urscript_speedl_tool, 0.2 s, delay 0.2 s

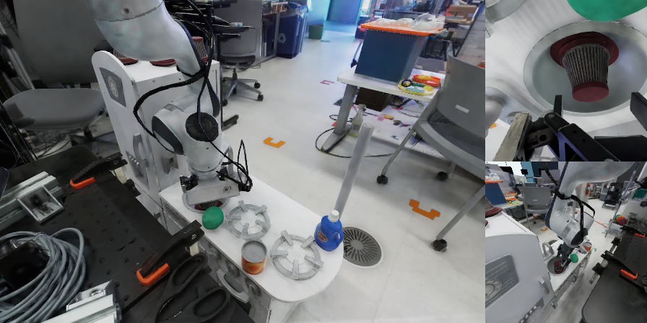R -108 550 597, -9 90 43, -96 4 -29, 74. Camera 595, 2 59 81, 100 -3 0

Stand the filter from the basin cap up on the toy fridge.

speedl(in_tool([-0.008, -0.003, 0.103, 0.00, 0.00, 0.00]), a=5)
rq_move(42)
